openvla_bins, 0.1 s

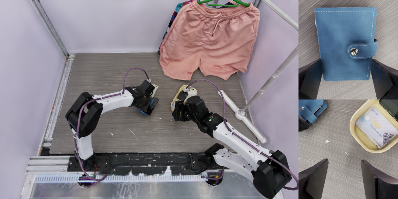R 152 66 929, -36 -26 90, 93 -13 33, 56. L -27 50 1030, 24 12 96, 84 47 -27, 74. Camera 949, -2 -50 -87

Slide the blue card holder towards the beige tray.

124 132 126 128 128 117 141 133 134 125 129 132 135 191
